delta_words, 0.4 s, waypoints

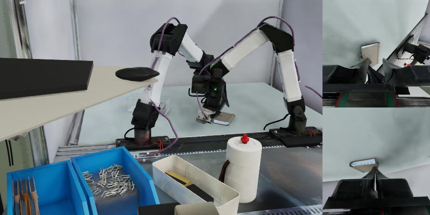R 239 503 1265, 3 95 32, -87 -14 48, 0. L 277 474 1310, 63 78 1, 73 -59 -33, 43. Camera 534, 0 35 94, 100 0 0

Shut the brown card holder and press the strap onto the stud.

R down 12 near 5 tipnear 2 tipright 1 L left 27 down 24 near 3 tipnear 1 ccw 2 tipleft 7 close 1
